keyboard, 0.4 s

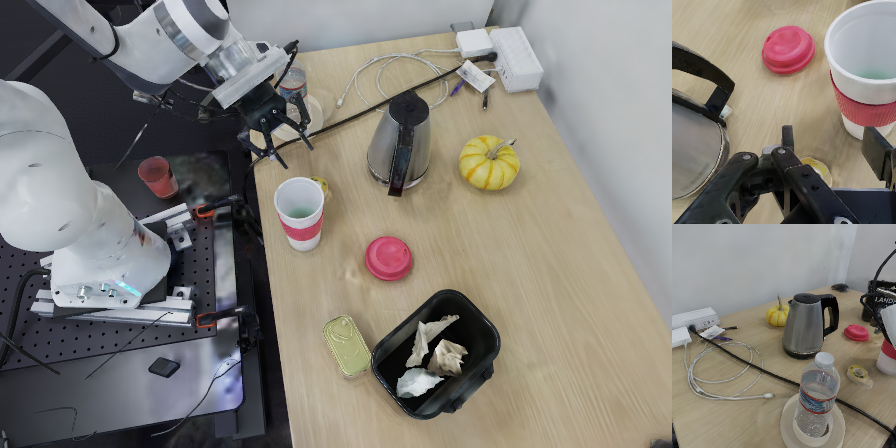R -71 666 490, 55 66 -51, -80 25 -54, 55. Camera 822, 0 89 46, 100 0 0

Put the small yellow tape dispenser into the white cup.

> a27 f64 w25 k10 q22 j2 x4
